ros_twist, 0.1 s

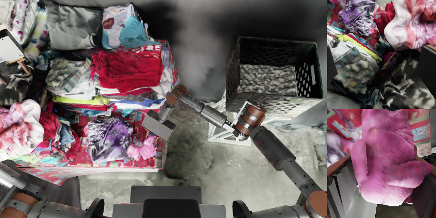R 344 78 115, -38 34 -86, -50 -86 -12, 40. L 451 533 551, -22 -13 -97, -50 87 0, 71. Camera 54 13 1268, 36 1 -93, 1 -100 0

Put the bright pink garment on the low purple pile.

right_twist: {linear: {x: -0.009, y: 0.005, z: 0.066}, angular: {x: -0.02, y: 0.00, z: -0.22}}
right_gripper: {position: 0.000}
left_twist: {linear: {x: 0.000, y: 0.000, z: 0.000}, angular: {x: 0.00, y: 0.00, z: 0.00}}
left_gripper: {position: 0.072}
